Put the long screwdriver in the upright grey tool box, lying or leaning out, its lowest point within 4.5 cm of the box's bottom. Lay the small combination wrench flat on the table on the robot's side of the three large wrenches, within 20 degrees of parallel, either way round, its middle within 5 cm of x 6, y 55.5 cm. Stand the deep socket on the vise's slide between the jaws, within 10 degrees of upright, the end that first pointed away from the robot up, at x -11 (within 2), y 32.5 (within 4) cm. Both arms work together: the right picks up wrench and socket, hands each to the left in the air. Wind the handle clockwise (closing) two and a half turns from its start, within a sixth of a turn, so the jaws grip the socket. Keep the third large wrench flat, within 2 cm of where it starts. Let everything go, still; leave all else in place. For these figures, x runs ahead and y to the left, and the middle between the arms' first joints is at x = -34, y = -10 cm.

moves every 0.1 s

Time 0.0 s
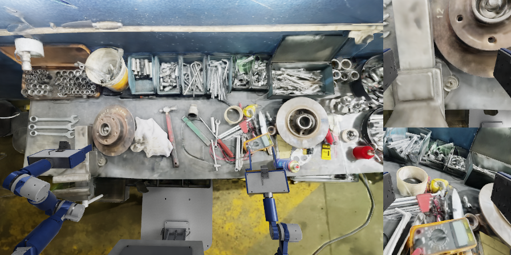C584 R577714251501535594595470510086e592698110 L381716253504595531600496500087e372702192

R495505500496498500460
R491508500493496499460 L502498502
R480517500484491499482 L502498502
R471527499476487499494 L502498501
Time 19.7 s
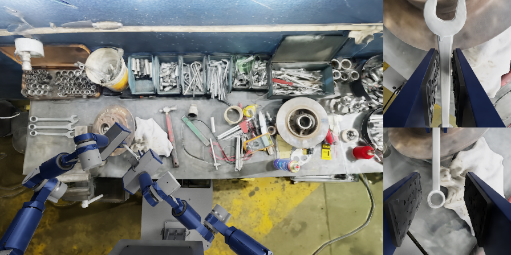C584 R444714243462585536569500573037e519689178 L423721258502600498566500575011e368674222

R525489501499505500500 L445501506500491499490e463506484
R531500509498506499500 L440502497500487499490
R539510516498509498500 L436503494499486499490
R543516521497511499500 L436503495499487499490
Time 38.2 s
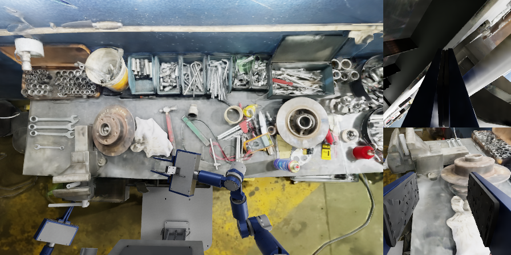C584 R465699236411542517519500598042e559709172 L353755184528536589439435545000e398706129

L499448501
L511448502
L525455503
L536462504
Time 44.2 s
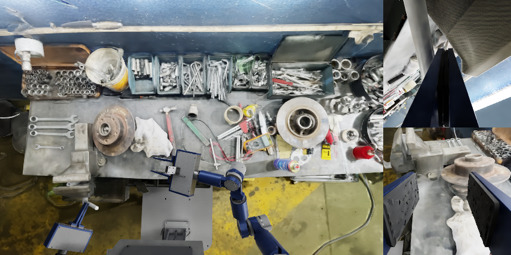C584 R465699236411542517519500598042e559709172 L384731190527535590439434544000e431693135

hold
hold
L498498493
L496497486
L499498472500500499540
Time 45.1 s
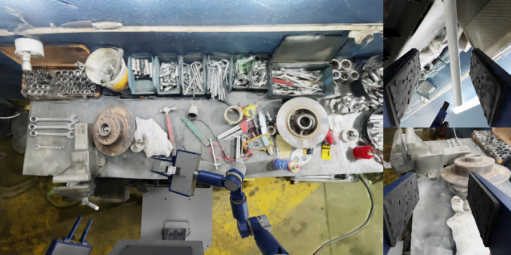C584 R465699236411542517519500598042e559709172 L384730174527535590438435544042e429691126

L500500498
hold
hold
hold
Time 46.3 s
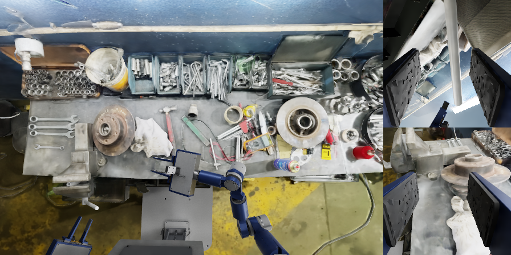C584 R465699236411542517519500598042e559709172 L384730174527534590438435543042e429691126

done
